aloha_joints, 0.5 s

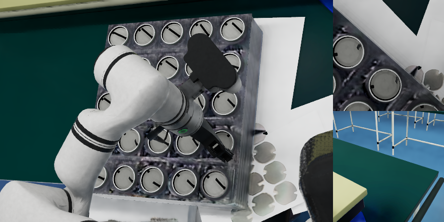R joints 12 116 -44 -115 -132 -92 147, 430 -317 200, 79 23 -58, 28 -96 1, 62. L joints -42 -79 111 105 110 106 -167, 283 229 105, 0 0 -100, -93 -36 0, 57. Camera -5 1 936, 39 32 -87, -20 -89 -42
[-0.736, -1.383, 1.931, 1.840, 1.922, 1.843, -2.907, 0.92, 0.215, 2.020, -0.767, -2.009, -2.296, -1.609, 2.570, 1.00]

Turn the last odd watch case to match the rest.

[-0.716, -1.404, 1.961, 1.831, 1.960, 1.811, -2.884, 0.92, 0.215, 2.020, -0.767, -2.009, -2.296, -1.609, 2.570, 1.00]
